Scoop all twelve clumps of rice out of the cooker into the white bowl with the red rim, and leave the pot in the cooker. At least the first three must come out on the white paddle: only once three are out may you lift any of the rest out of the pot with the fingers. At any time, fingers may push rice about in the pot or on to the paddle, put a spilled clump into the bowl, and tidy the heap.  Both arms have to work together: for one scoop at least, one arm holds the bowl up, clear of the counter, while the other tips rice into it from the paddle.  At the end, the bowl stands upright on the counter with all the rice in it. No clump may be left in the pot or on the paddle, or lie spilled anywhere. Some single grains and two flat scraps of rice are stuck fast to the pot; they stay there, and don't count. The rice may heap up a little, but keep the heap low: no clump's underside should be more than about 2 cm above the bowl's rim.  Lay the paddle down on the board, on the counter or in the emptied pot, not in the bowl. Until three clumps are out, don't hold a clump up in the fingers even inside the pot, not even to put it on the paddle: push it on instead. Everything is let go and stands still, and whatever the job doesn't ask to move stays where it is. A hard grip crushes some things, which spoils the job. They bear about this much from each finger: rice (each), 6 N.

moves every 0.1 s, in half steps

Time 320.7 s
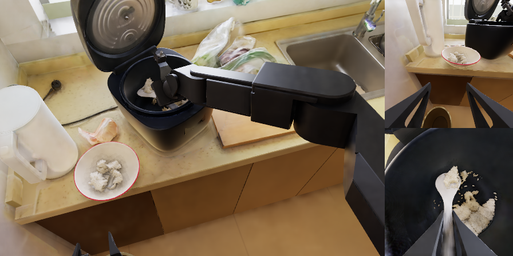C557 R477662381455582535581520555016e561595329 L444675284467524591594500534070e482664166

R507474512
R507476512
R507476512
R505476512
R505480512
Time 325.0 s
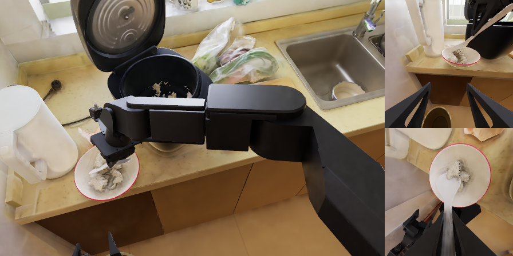C557 R450659326470593478571538560016e539596323 L444675284467524591594500534070e482664166

R464452508470532487490
R476418505493514490490
R485384508515498492490
R502370513525490493490
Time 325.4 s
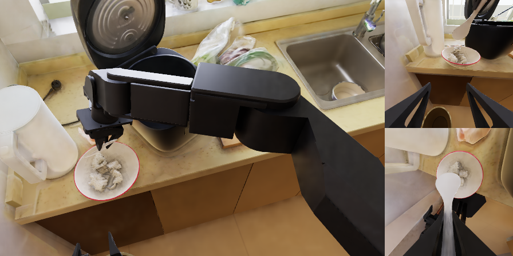C557 R448641329474594477579534551016e534585321 L444675284467524591594500534070e482664166

R511380505528486491490
R549418525528486489490
R582440549529488487490
R611466570527492487490e585432523
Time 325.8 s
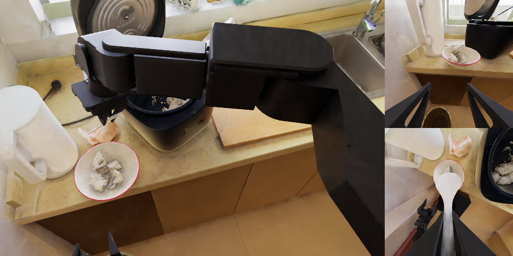C557 R458623335481598493576519563016e541568323 L444675284467524591594500534070e482664166

R612476568527490487490e587436517
R610478559525488484490
R606482558525488486490
R567494534515494492490
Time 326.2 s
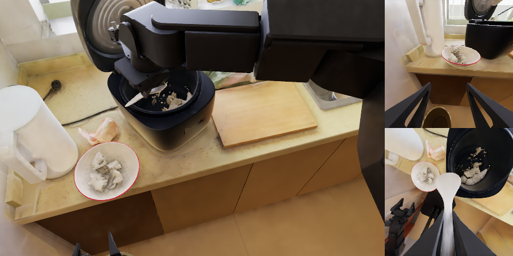C557 R479617348488599508572503569016e557558325 L444675284467524591594500534070e482664166

R526504510506500495490
R496512491
R493512490
R492512491
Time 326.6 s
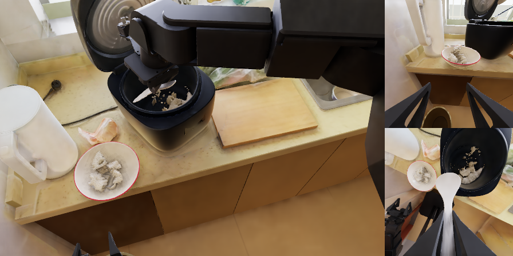C557 R481616349488599509573502569016e560557325 L444675284467524591594500534070e482664166

R492512493
R493510494
R499508498
R500506500
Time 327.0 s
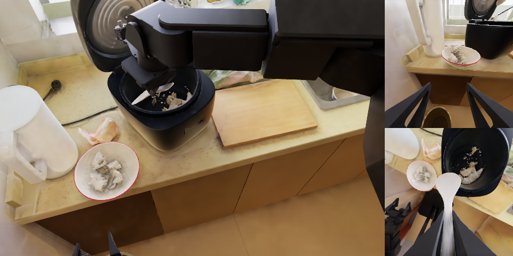C557 R480617348489599510572501569016e560558325 L444675284467524591594500534070e482664166

R500504500
hold
R528514512518460501490
R553526524537422500490
R586532533540420493490
R585526543541424489490
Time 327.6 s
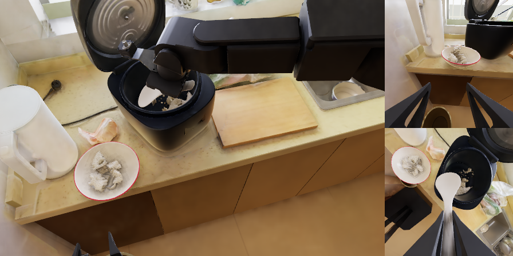C557 R488622353480594528526477594016e572557326 L444675284467524591594500534070e482664166

R556514535539422480490
R545496540542424477490
R532478553541428474490
R531474559538432469490e509474490
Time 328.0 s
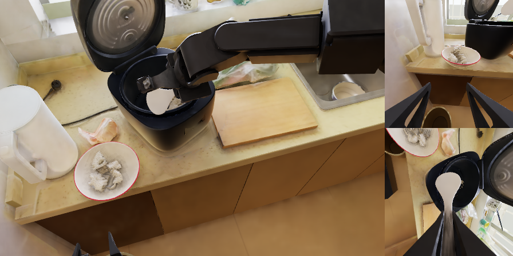C557 R494624358475588541461452578016e576553325 L444675284467524591594500534070e482664166

R517466565535434464490e484474489
R500466552528434462490
R476454547526432460490
R468456539524432455490
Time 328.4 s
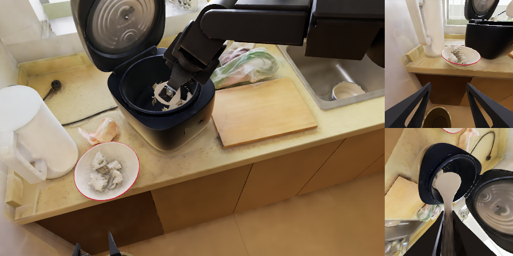C557 R494620368477586545414460533016e568547322 L444675284467524591594500534070e482664166

R463466535518432453490
R463476529510430451490
R462482522509428448490e411474464
R464486523511428447490e422490469
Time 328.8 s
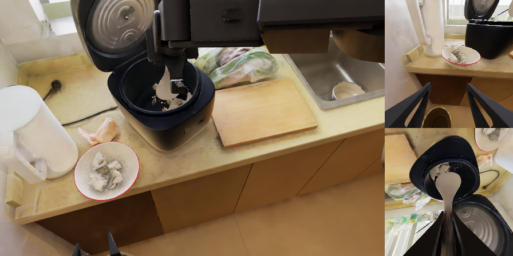C557 R486618372485590540403495475016e551542316 L444675284467524591594500534070e482664166

R482532505503462474490
R507564498504496493490
R517590486496504501490
R517610476490502499490e531582551
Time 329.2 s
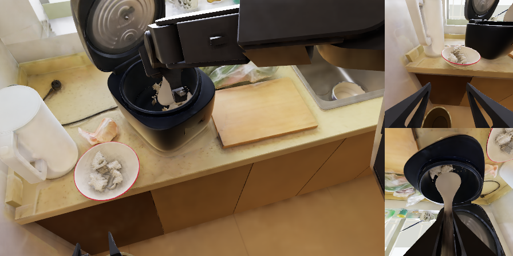C557 R484628372488589544406505466016e546547317 L444675284467524591594500534070e482664166

R516598482491502502490e534586547
R507586481490502507490
R510562493
R507544496
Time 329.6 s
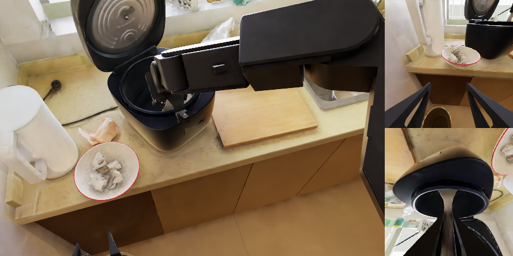C557 R485642370487590542406503465016e548558323 L444675284467524591594500534070e482664166

R507526498e515532515
R509516498e516524511
R509510498495504503490
R510504501
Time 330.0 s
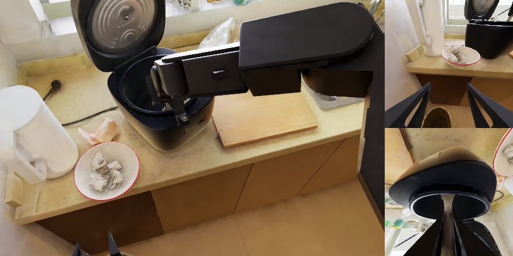C557 R485645370487590542406503465016e549562324 L444675284467524591594500534070e482664166

R508504500
R508504500
R508504500
R506504500
R502504499
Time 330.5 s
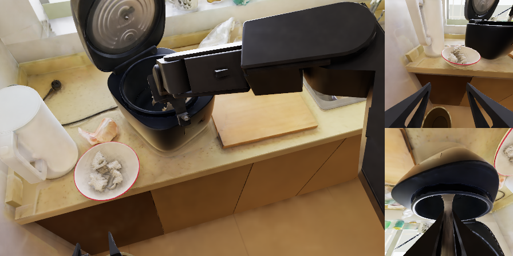C557 R486645370488590542406503466016e550562324 L444675284467524591594500534070e482664166

hold
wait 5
R499508498
R499514498
R499518498
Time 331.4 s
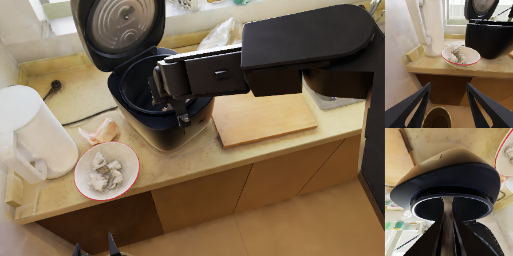C557 R486646370487590542406502466016e550563325 L444675284467524591594500534070e482664166

R498512499
R499510504496500499490e503520505
R496512507e498522506
R496516507494502500490
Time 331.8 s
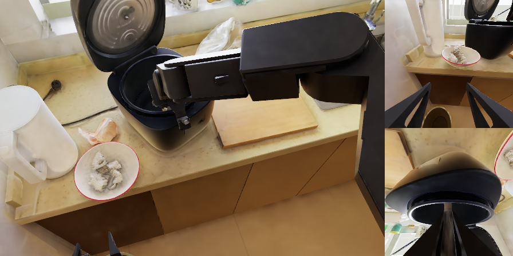C557 R486649369488591539406502465016e550566325 L444675284467524591594500534070e482664166

R499508510
R495506511499502498490
R493510510499500496490
R490512512499498496490e484522499
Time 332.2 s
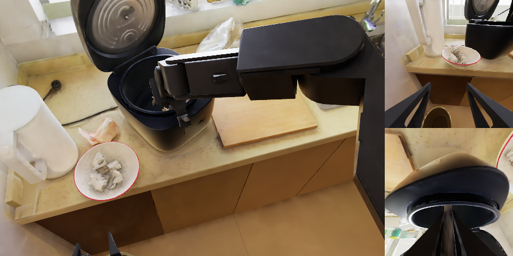C557 R487651371490593535406502466016e549568326 L444675284467524591594500534070e482664166

R487510509499498496490e485522500
R485512508496500499490
R484504512
R481508509499498496490
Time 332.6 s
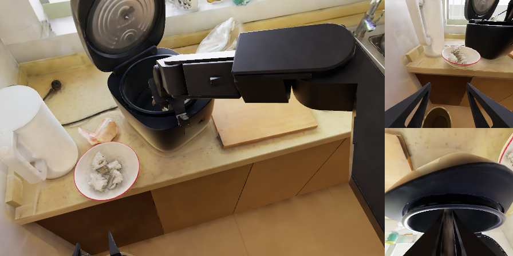C557 R486653372490594531406501466016e548571326 L444675284467524591594500534070e482664166

R486508511
R488508513e484520497
R490510514e490524499
R486510511
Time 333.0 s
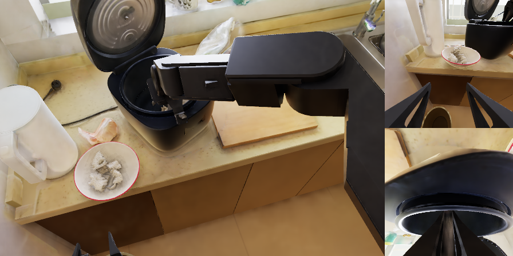C557 R485655374492595531406503466016e546574325 L444675284467524591594500534070e482664166

R486504511500498500490
R482504511501496498490
R482504513501494496490
R483504516501494496490
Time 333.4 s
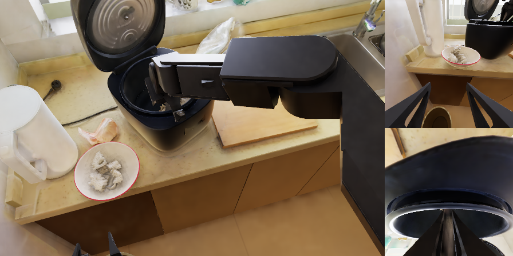C557 R483656375491596528407502463016e544575325 L444675284467524591594500534070e482664166

R487504517503494497490e481518494
R486502519503494497490e483520495
R500500500500500500490
R500500500500500500490
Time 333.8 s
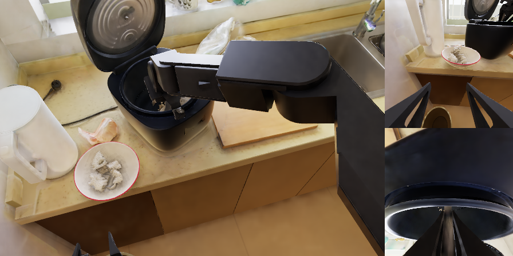C557 R482657377492596527408503462016e543577325 L444675284467524591594500534070e482664166

hold
R501496504
R501496504
R500496506
R500494508
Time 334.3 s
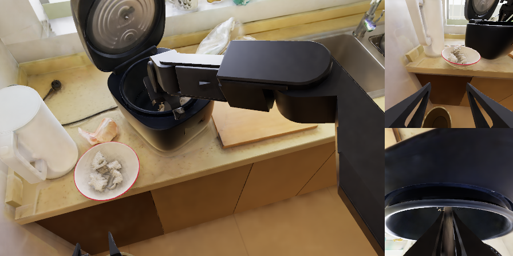C557 R482657376491596527408502460016e543577325 L444675284467524591594500534070e482664166

R499490512
R497492510
R498492508
R498494508
